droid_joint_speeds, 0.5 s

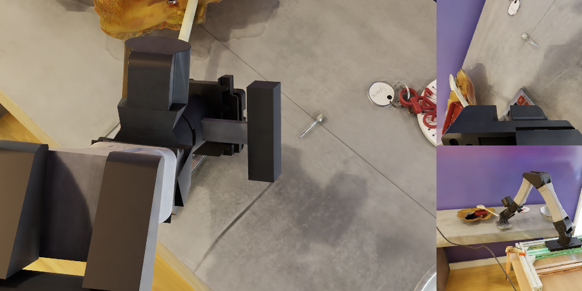R joints 34 128 63 20 16 83, 432 283 26, 72 15 -67, -54 -49 -69, 0. Camera 157 -3 763, 31 26 -91, 64 -77 0

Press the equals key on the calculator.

[0.00, -0.20, 0.00, -0.14, 0.00, 0.00, 1.00]
